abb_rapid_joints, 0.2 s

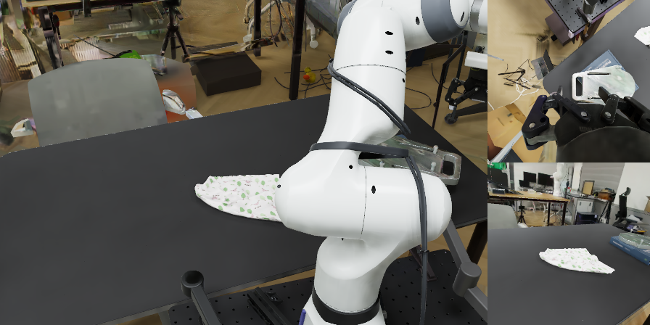R joints -22 45 -40 -81 21 96 -27, 381 -497 200, -28 21 -94, 60 80 0, 88. Camera -506 307 896, 77 -19 -61, -24 -97 0
MoveAbsJ [-21.7,44.6,-40.3,-80.6,20.8,95.8,-27.5], vmax, fine, tool0;
g_MoveTo 87.7;

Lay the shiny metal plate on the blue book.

Stop;
